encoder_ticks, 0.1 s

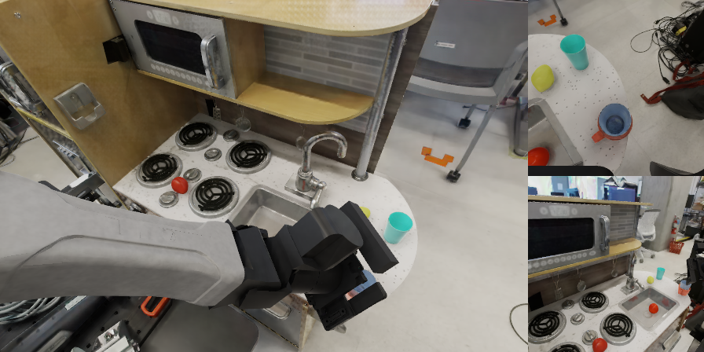R joints -36 146 97 2 0 0, 470 -340 105, 55 -40 -73, -59 -81 0, 74. Camera 282 -364 603, 51 41 -76, 56 -82 -7
1641,3709,3156,2069,2051,2048,74

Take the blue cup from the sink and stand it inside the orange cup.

1641,3663,3128,2069,2052,2048,74
